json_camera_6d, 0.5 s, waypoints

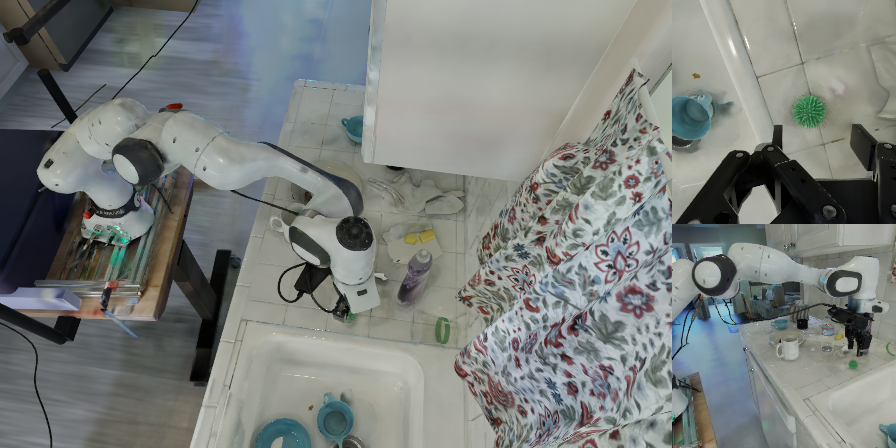R 32 199 1083, 0 54 84, 41 -77 49, 62. Camera 1308, 0 -53 -84
{"arm": {"position": [0.032, 0.199, 1.083], "rotation": [-0.910, -0.349, 0.223, 0.414, -0.767, 0.490], "gripper": 0.062}}

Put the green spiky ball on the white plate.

{"arm": {"position": [0.033, 0.233, 1.139], "rotation": [-0.911, -0.348, 0.221, 0.412, -0.767, 0.492], "gripper": 0.061}}
